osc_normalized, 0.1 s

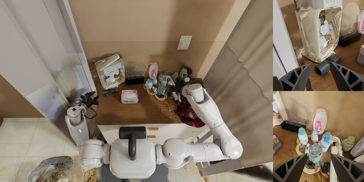R 467 -275 229, 72 30 -62, 43 -90 7, 43. L 469 287 119, 87 -36 -33, -40 -92 -6, 44. Camera -160 -17 1104, 55 0 -83, 0 -100 0

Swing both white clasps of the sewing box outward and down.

[0.007, 0.067, -0.029, -0.026, 0.018, 0.083, 1.00, 0.004, -0.053, 0.004, 0.050, 0.037, -0.077, 1.00]
